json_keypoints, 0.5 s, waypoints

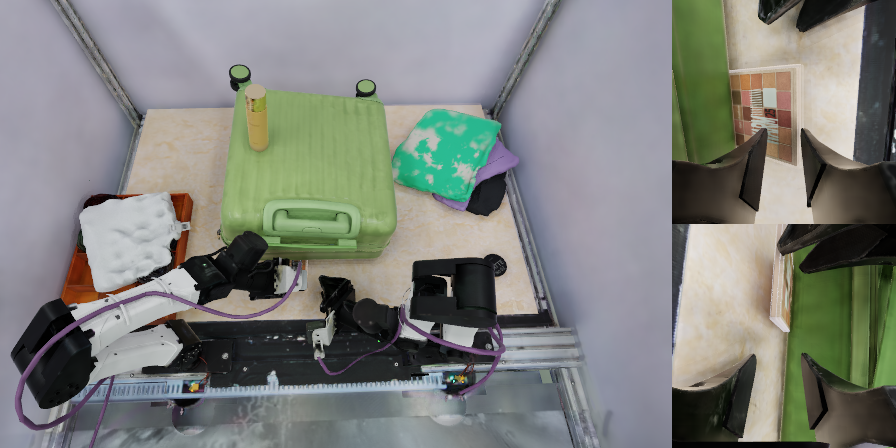R 146 -9 46, 50 80 -33, 48 6 87, 46. L 155 97 63, 15 -62 -77, -98 1 -20, 32. Camera -150 -17 956, 46 -3 -89, -3 -100 1
{"right": {"points": [86.2, -105.5, 85.7, 129.6, -11.2, 16.8, 161.8, -7.1, 74.8]}, "left": {"points": [137.0, 170.6, 155.7, 129.9, 96.9, 57.8, 181.1, 96.3, 68.5]}}

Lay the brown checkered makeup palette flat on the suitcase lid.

{"right": {"points": [88.7, -100.2, 90.8, 134.5, -4.1, 26.4, 165.8, -2.7, 84.2]}, "left": {"points": [146.0, 166.6, 163.7, 146.8, 89.4, 68.4, 196.0, 89.9, 82.1]}}
